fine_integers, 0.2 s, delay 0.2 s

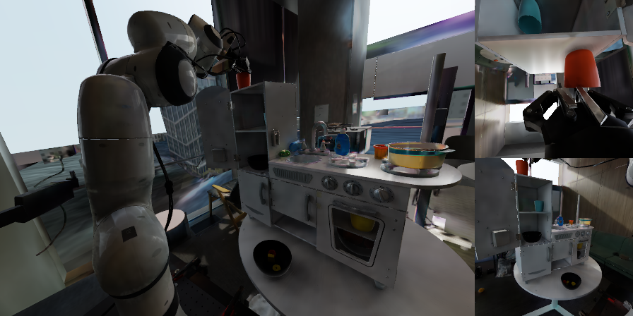R 724 141 912, 89 -17 -43, 21 98 4, 25. Camera -75 -370 681, 75 61 -24, 60 -79 -11
72450,14068,91193,2354,19993,-912,2526

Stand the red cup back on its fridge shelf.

72361,14056,91242,2351,20006,-914,2317
